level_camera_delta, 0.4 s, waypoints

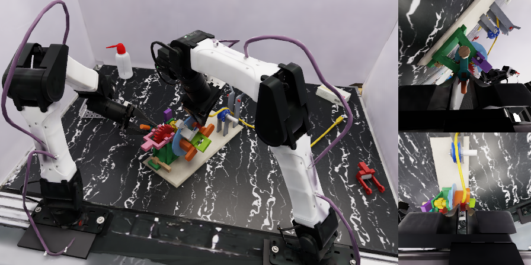R 9 551 634, 30 88 36, 75 2 -67, 13. L -147 614 663, 88 46 -7, 42 -72 55, 28. Camera 716, 0 69 72, 100 0 0

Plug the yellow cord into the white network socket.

R500491501503500502487 L500502504507501501472
